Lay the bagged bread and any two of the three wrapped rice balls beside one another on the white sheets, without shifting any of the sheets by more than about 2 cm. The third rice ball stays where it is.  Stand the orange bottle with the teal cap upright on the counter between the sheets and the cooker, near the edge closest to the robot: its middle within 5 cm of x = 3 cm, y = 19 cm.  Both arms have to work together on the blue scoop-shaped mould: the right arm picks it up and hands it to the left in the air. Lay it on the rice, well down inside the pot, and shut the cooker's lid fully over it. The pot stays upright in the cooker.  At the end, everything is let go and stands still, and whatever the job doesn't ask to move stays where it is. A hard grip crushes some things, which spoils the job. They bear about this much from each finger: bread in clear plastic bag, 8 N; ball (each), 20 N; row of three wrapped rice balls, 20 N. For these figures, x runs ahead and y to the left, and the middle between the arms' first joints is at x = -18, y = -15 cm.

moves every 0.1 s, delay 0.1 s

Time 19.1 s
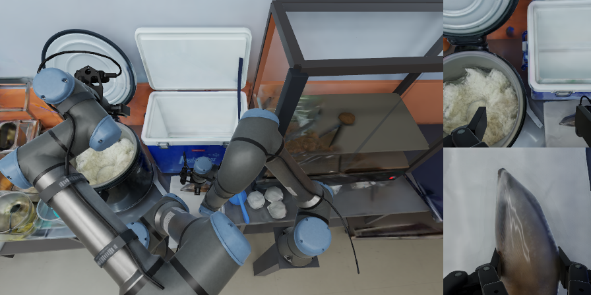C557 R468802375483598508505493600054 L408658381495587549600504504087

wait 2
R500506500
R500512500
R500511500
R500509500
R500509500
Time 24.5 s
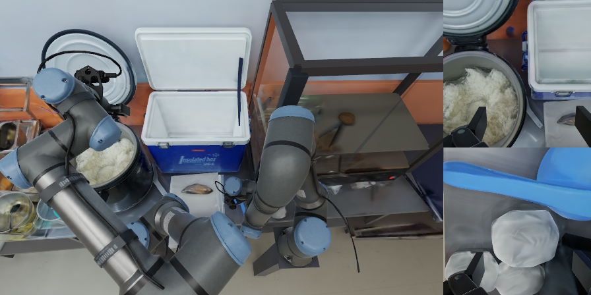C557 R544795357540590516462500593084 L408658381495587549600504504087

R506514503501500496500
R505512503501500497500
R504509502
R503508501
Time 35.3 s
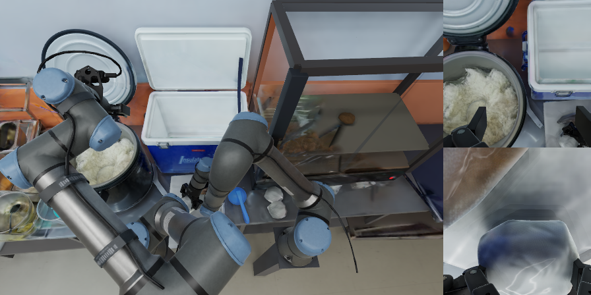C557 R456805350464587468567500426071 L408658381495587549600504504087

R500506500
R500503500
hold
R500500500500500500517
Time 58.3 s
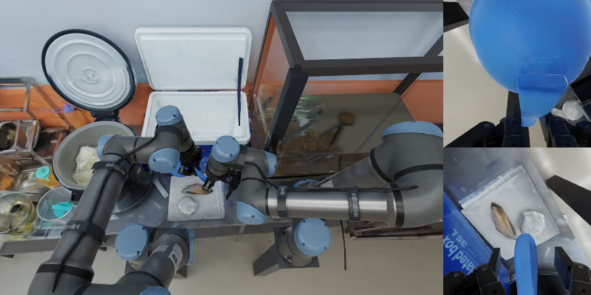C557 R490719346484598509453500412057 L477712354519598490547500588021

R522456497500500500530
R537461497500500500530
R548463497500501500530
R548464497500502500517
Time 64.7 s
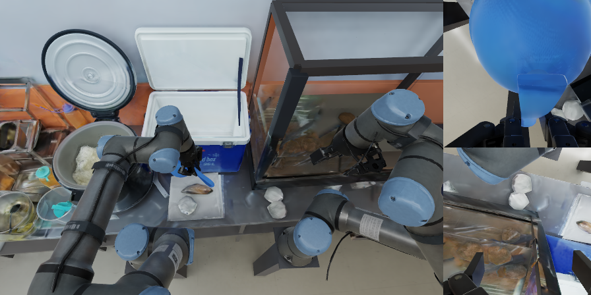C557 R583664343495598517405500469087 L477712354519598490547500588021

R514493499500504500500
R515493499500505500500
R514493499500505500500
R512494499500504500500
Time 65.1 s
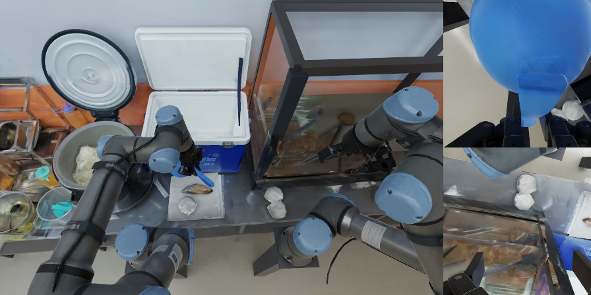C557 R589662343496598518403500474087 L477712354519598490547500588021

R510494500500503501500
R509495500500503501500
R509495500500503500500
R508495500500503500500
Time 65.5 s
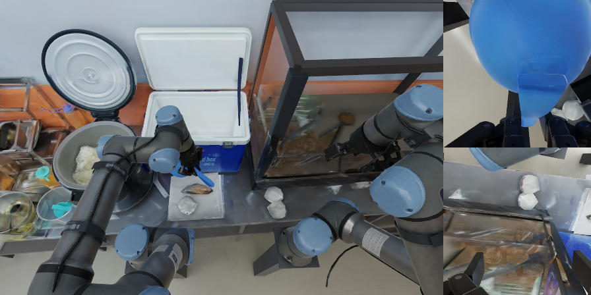C557 R593660343496598518402500479087 L477712354519598490547500588021

R508496500
R507496500500502500500
R506496500500502500500
R506496500
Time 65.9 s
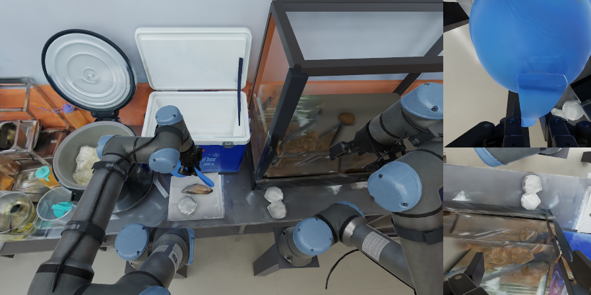C557 R596659343497598518402500481087 L477712354519598490547500588021

R506498499500502500500
R504497500
R504497500
R504497500500501500500
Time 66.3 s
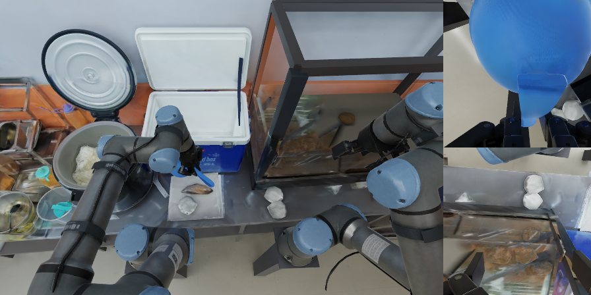C557 R598658342497598518401500483087 L477712354519598490547500588021

R503498500
R502498500500502500500
R502498500
R502498500
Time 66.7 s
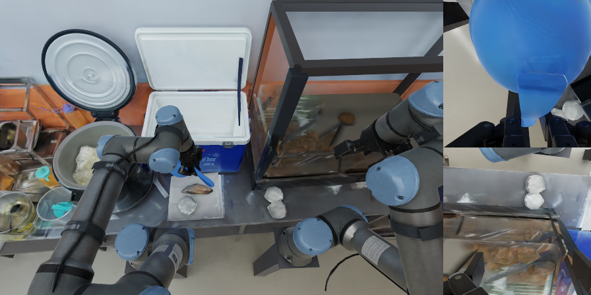C557 R599657342497598518401500485087 L477712354519598490547500588021

R503498500
R503498500
R502498501500501500500
R502498501
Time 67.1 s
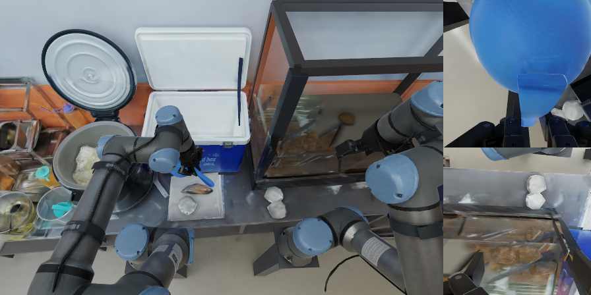C557 R600657342498598518401500486087 L477712354519598490547500588021

R502498501
R503498500500501500500
R502498500
R502498500
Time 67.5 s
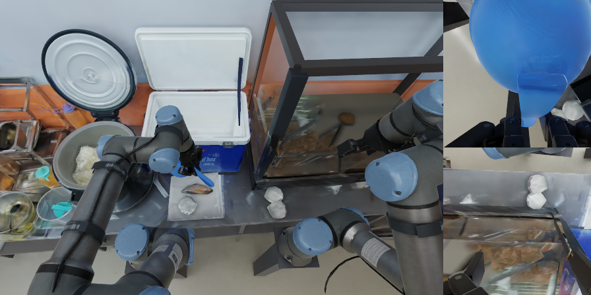C557 R601656342498598518401500487087 L477712354519598490547500588021

hold
hold
hold
hold
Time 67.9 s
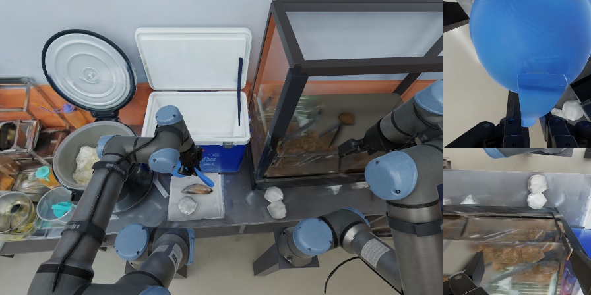C557 R601656342498598518401500487087 L477712354519598490547500588021

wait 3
L499500502
L495500505500502500490
L489499511500504501490
L482497517501507502490
L475496523501509502490
L469496527502510502490
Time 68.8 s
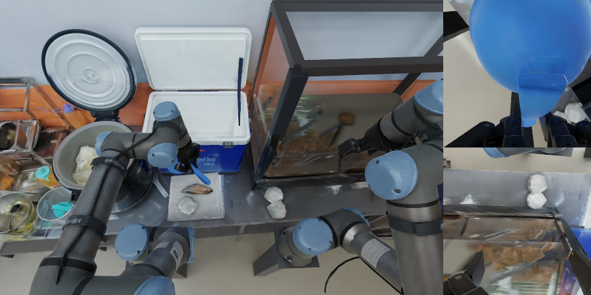C557 R601656342498598518401500487087 L472712358517598490552500585021

L463496529501511503490
L458496531501513503490
L452495531500515503490
L447496531499516503490
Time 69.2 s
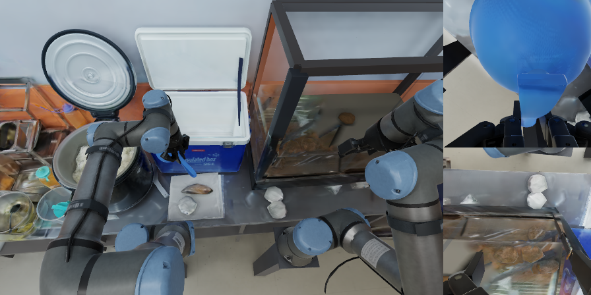C557 R601656342498598518401500487087 L458710368512599489565501576021

L443495529499516503490
L440496528498516502490
L437496524497516502490
L435497521496517502490
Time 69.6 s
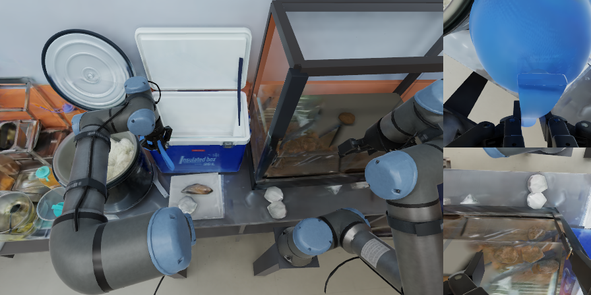C557 R601656342498598518401500487087 L437708377506599485579505561021

L434497517496517501490
L435497514496516500490
L437497510495515499490
L440498506495514499490
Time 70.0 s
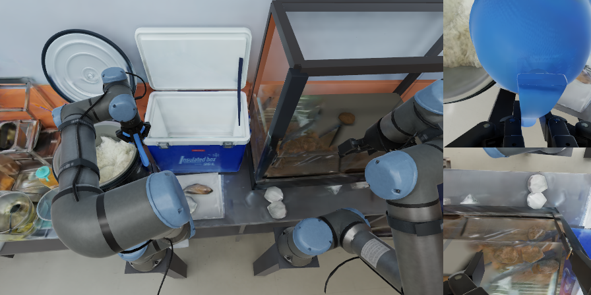C557 R601656342498598518401500487087 L413707382501598479590508543021

L444499503495513499490
L450499501496512499490
L457499500496510498490
L465499499497508498490
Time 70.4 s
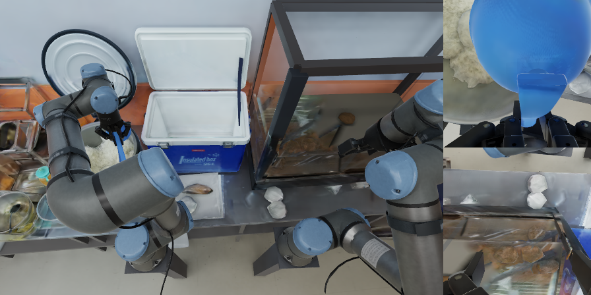C557 R601656342498598518401500487087 L391707383499596473596508525021

L474500498498505498490
L484500498499503499490
L493500499
L498500500
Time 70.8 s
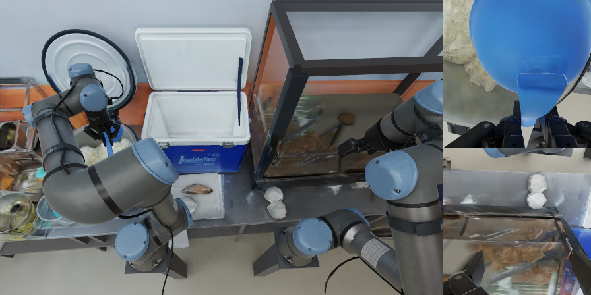C557 R601656342498598518401500487087 L385707382499596471598507520021

hold
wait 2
L491510501499502500490
L470536500497507498490
L447568494495512496490
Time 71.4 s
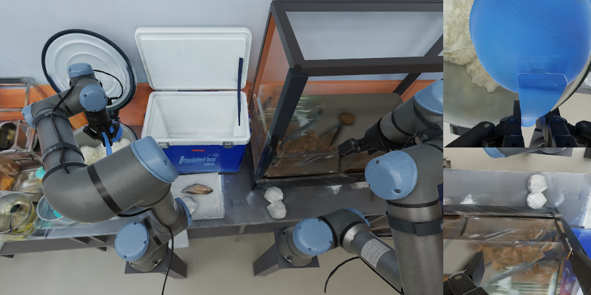C557 R601656342498598518401500487087 L382709382499596470598507519021

L436588484493515495490
L443585478493515494490
L462561480495511495490
L483529489498505497490
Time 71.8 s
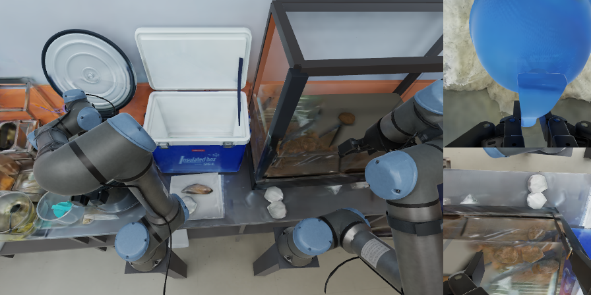C557 R601656342498598518401500487087 L362737376499593464600501501021

L496507496
hold
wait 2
L501506500
L501512500
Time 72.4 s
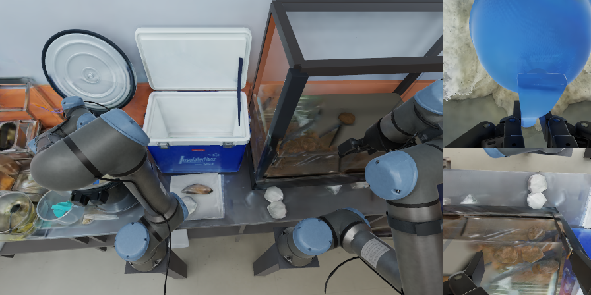C557 R601656342498598518401500487087 L359742374500593463600500498021

L500512500
L500510500
L500509500
L501509500
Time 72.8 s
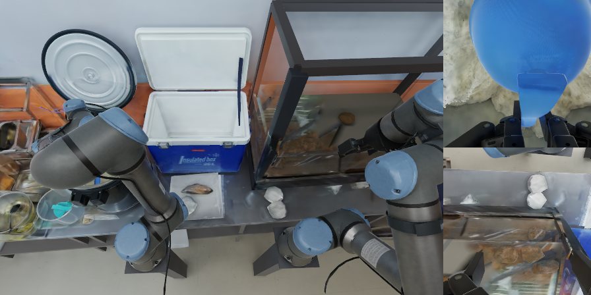C557 R601656342498598518401500487087 L359746374500593463600500498021

L501507500
L500504500
L500502500
L500501500500500500524
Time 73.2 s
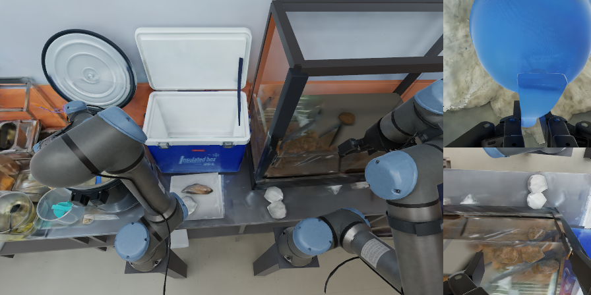C557 R601656342498598518401500487087 L359748374500593463600500498021

L500500500500500500524
L500500500500500500524
L501500500500500500514
hold
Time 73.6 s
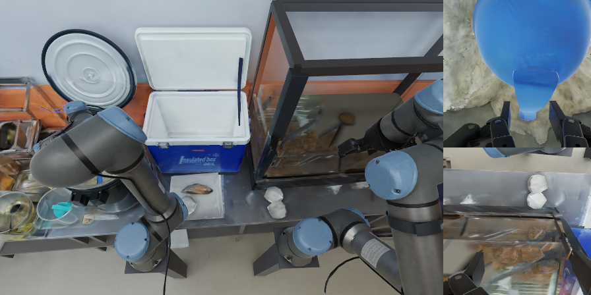C557 R601656342498598518401500487087 L359748374500593463600500498043

hold
hold
hold
hold
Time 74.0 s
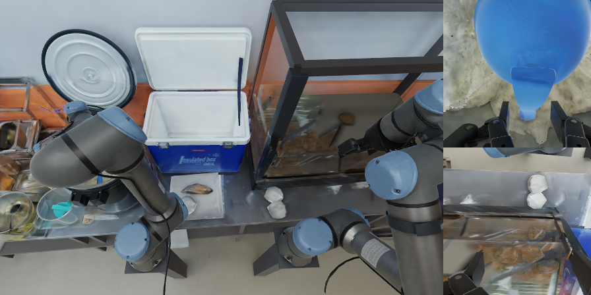C557 R601656342498598518401500487087 L359748374500593463600500498044

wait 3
L500498500
L500495500
L500488500
L499481501
L499466501
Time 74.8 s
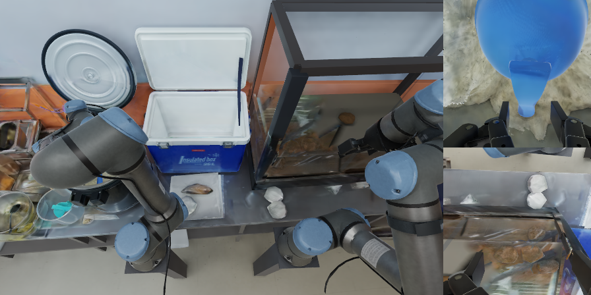C557 R601656342498598518401500487087 L360745374500593463600500498044

L499454500
L500446500
L500446500
L503444503500500500540
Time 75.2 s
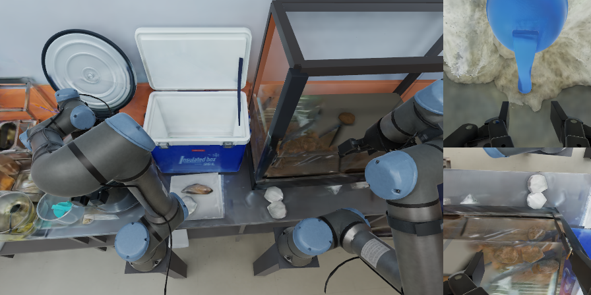C557 R601656342498598518401500487087 L360729374500593463600500498044

L507441505500500500540
L510439507500500500540
L510438507500500500530
L506461505500500500518
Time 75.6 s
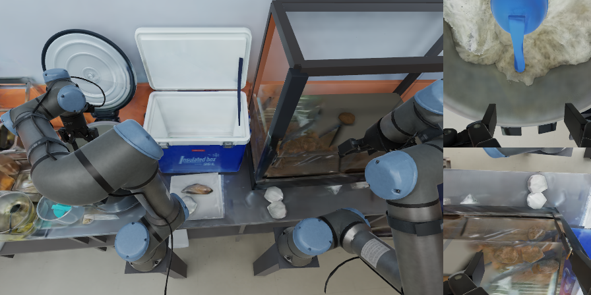C557 R601656342498598518401500487087 L362704376500593463600500498082

L502484502500500500505
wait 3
L498496504500502501500
L493484515502508502500
L488465531504517504500
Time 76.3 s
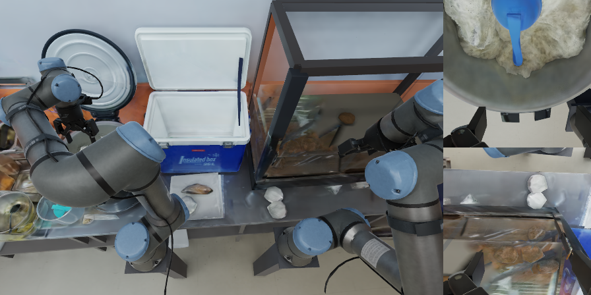C557 R601656342498598518401500487087 L363699378498593463600500497088

L484447545506525506500
L485433555506531508500
L488422560505535509500
L494415561504536510500
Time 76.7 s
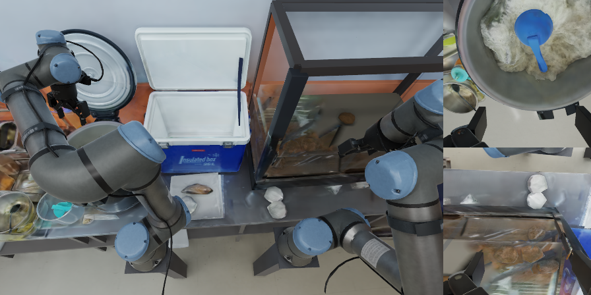C557 R601656342498598518401500487087 L357679394480594473593510465088

L500414557504535511500
L506418550503532511500
L509428541502527510500
L510442530501521509500
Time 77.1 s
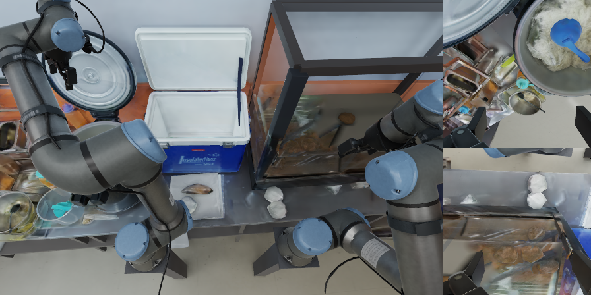C557 R601656342498598518401500487087 L356649414459591490568523430088

L507464518501513506500
L504484508500506503500
L501496502
hold
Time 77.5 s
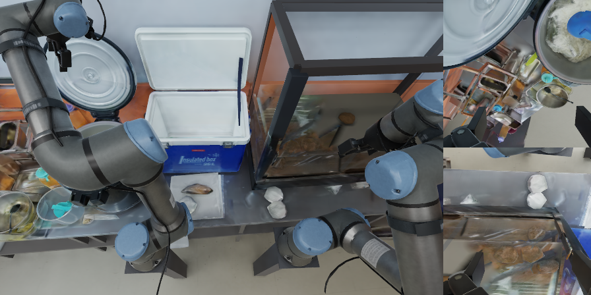C557 R601656342498598518401500487087 L358636420452588497555528421088

hold
hold
L502499505499503500500
L508499518497509501500
L518498536495518502500
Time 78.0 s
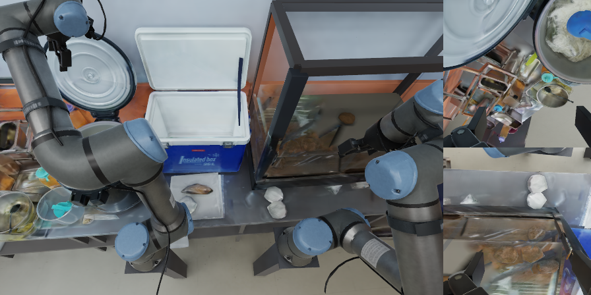C557 R601656342498598518401500487087 L358636421452588497553527419088

L528497552493527503500
L537497561491532503500
L543499565489535504500
L547501563489534505500
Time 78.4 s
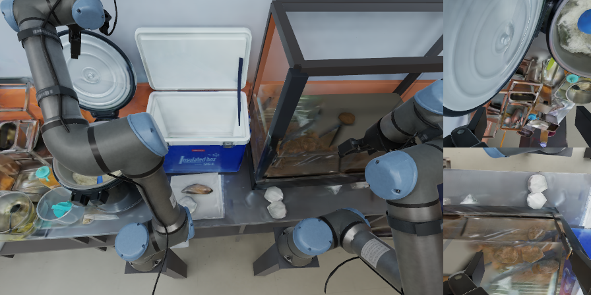C557 R601656342498598518401500487087 L368635440449586506522519404088

L546502555491531506500
L540502543493524505500
L526502527495516503500
L512501512498507501500
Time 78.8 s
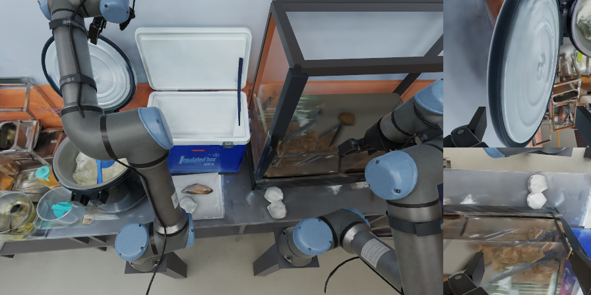C557 R601656342498598518401500487087 L383636460448584515485508401088

L503501503
hold
hold
hold
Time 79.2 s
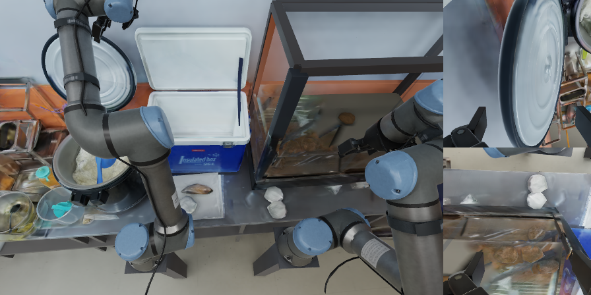C557 R601656342498598518401500487087 L385636462448584516482507402088

L497504501
L494509502
L491513502
L491513502
L491513502
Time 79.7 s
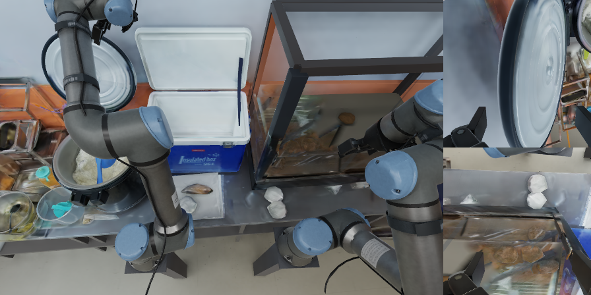C557 R601656342498598518401500487087 L382640463448584516481507402088

L491513502
L492511502
L492511502
L491511502
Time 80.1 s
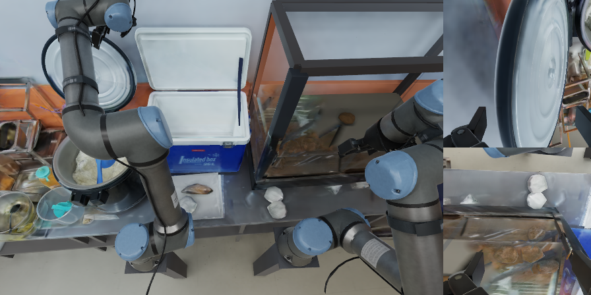C557 R601656342498598518401500487087 L380644464448584516481507402088

L490513502
L490513502
L491513502
L490513502
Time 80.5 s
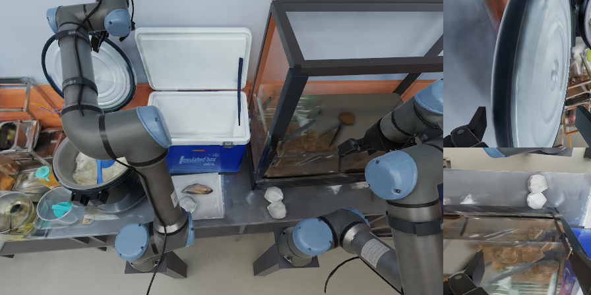C557 R601656342498598518401500487087 L377648465448584517481508402088

L489514500
L490511493499498501500
L500500500500500500500
hold
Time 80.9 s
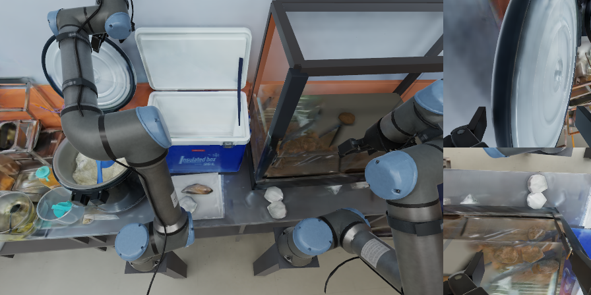C557 R601656342498598518401500487087 L377648466448583519481511402088

L499506502
L495499500
L496500501
hold
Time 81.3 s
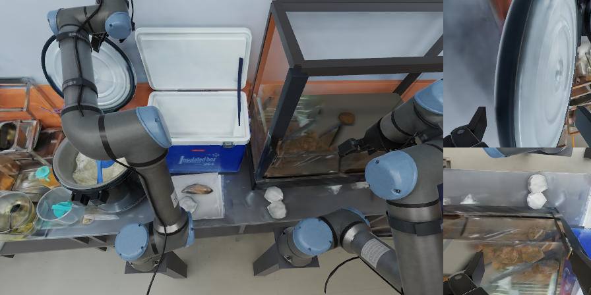C557 R601656342498598518401500487087 L377649466448584519480510402088

hold
hold
hold
L497504501
L495507502498499500500
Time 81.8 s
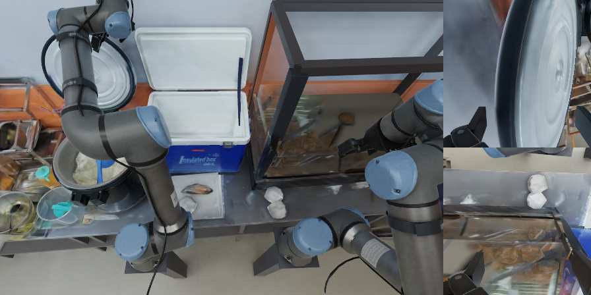C557 R601656342498598518401500487087 L377649466448584519481510402088

L493509502497499500500
L493509502496499500500
L495507502
L497503498
